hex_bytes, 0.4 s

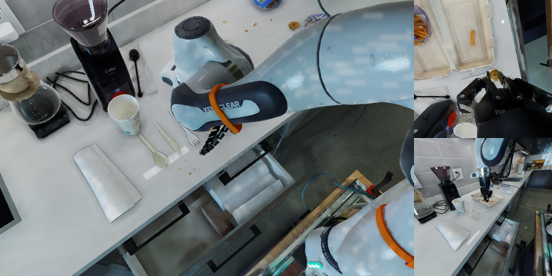R -18 744 424, 2 100 -2, 25 -2 -97, 27. Camera 836, 0 89 45, 100 0 0

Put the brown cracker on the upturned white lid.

A3F7677FF7FF7FA80BAE8
